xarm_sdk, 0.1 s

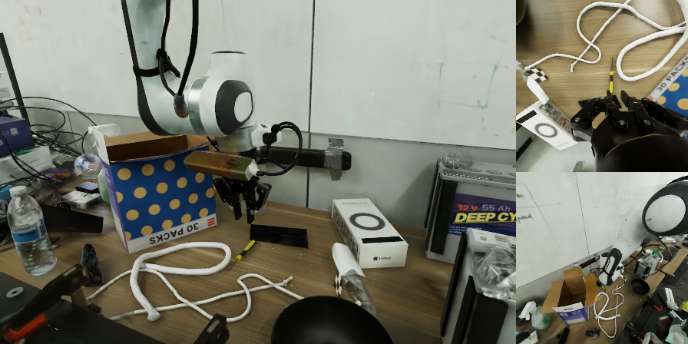R 542 52 104, 6 0 -100, 3 100 1, 26. Camera 5 -261 448, 83 42 -36, 45 -89 -3
arm.set_servo_cartesian([541.5, 52.3, 104.5, 179.7, 3.7, 178.2])
arm.set_gripper_position(266)

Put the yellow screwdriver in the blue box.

arm.set_servo_cartesian([546.2, 53.4, 64.8, 179.7, 3.7, 178.3])
